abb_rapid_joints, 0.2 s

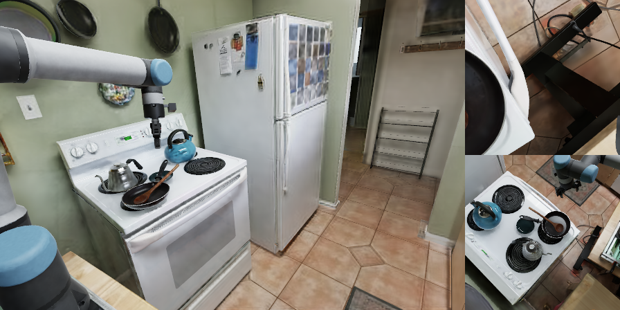R joints -179 -83 93 -85 -98 40, 108 -473 278, -14 24 -96, -77 58 26, 85. Camera -584 60 550, 51 -77 -37, -85 -53 -7
MoveAbsJ [-178.9,-83.2,92.7,-85.3,-98.1,40.1], vmax, fine, tool0;
g_MoveTo 84.9;

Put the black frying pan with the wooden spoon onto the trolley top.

MoveAbsJ [-167.5,-68.4,82.4,-83.6,-101.8,50.2], vmax, fine, tool0;
